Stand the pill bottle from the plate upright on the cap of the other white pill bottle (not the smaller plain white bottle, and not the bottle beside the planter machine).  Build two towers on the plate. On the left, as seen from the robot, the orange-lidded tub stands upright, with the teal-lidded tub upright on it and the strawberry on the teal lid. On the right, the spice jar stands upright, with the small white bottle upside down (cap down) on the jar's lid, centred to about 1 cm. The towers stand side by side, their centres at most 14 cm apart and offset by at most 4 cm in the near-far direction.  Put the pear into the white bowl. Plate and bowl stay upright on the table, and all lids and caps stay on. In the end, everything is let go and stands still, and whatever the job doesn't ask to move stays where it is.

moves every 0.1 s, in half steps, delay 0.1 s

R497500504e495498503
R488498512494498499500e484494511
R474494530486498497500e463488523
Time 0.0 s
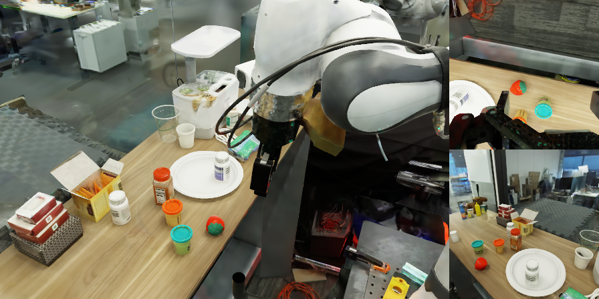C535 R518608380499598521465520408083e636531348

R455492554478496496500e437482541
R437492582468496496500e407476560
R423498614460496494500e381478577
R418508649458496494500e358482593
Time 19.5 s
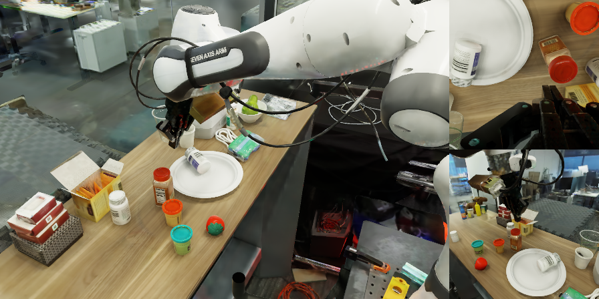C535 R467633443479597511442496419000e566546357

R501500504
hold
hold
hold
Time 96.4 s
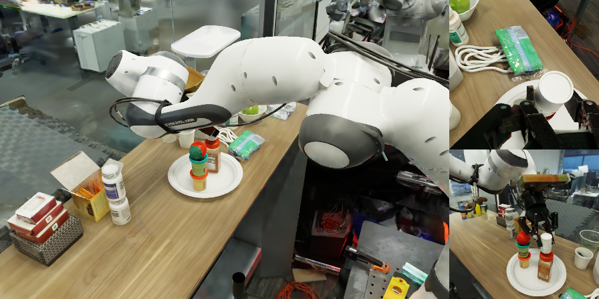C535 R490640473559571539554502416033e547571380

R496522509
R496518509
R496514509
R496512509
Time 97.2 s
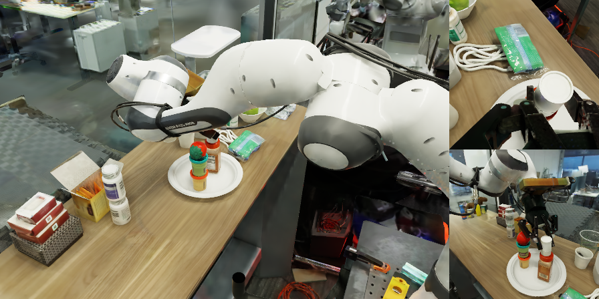C535 R490642473559570539554502416037e547572380

R495506507500500500513
R481482494497500504500
R465458481495500507500
R459424470489502514500
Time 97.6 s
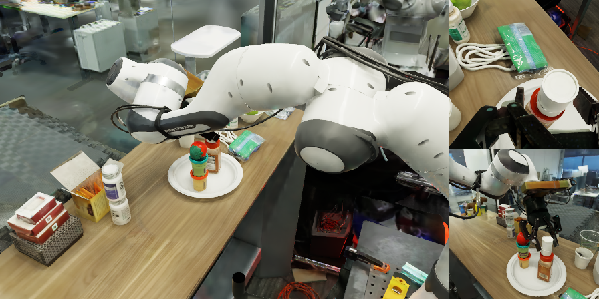C535 R489643474559570540554503416053e546573381

R460398464482502521500
R472400468477500522507
R485408473475500524507
R500436478479500514500
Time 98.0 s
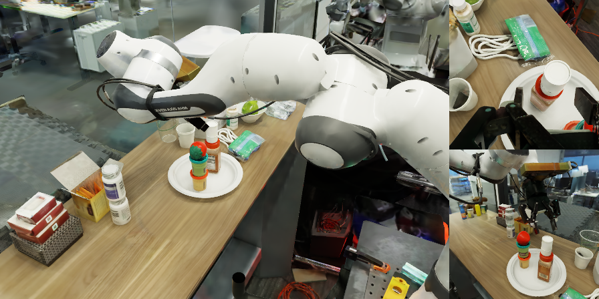C535 R481632472551578537553506416058e547572383

R508462477484498507500
R511482476487498502500
R511494474490498498500
R511496474490498498500
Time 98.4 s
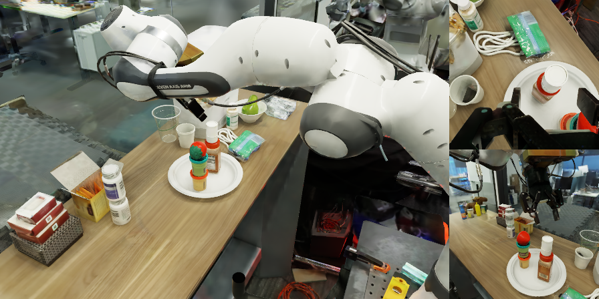C535 R480626472546582534553506415060e549569384

R514496478490498498500
R514494480492498498500
R513492484494500499500
R510492488
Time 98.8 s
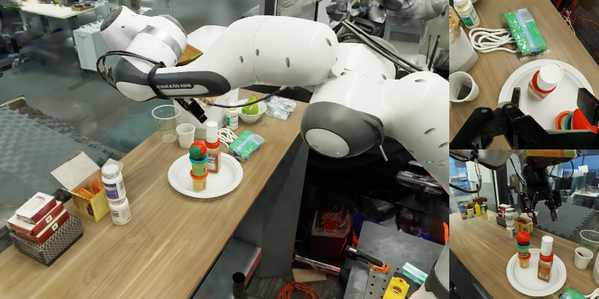C535 R481627470546582532553503416060e549569384

R505496493
R503500496
hold
hold
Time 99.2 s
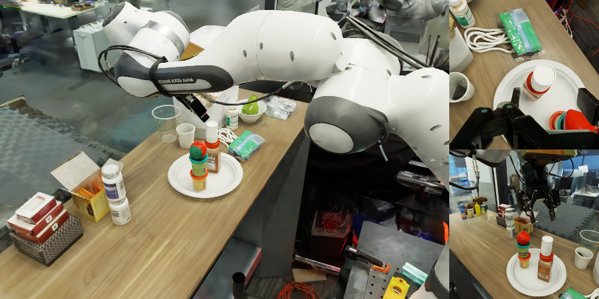C535 R482626469546583530553501415060e550567383

hold
R497500504
R497498506
R497498506
R497498506
R497498506
R497498506
R497498506
R497498506
R497498506
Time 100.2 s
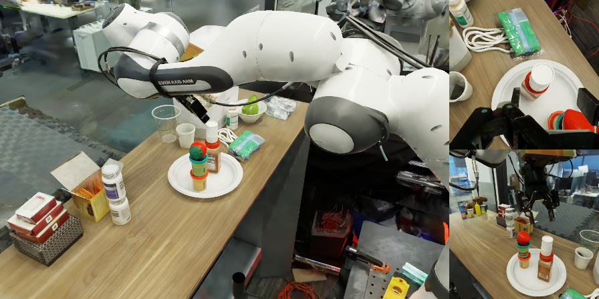C535 R482626469547583530553501415060e550567383

R495500503
R495500503
R498502502
R497502504
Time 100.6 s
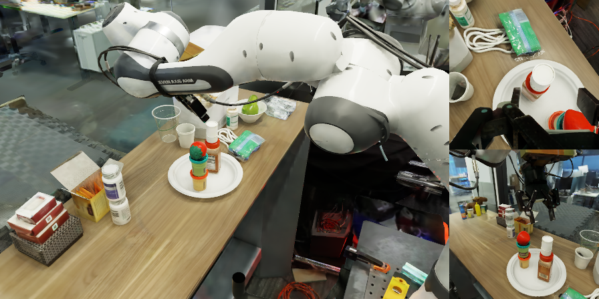C535 R482625469547583531553501415060e550567383

R497504504
R499504504
R499504504
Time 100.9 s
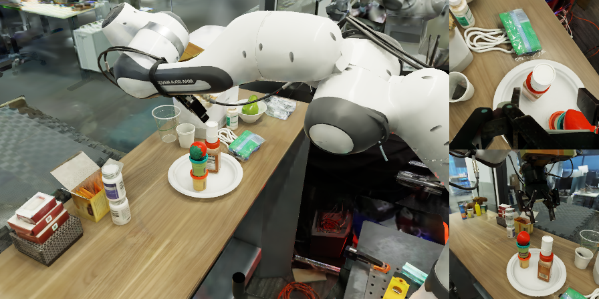C535 R482626469547583531553501415060e550567383

done
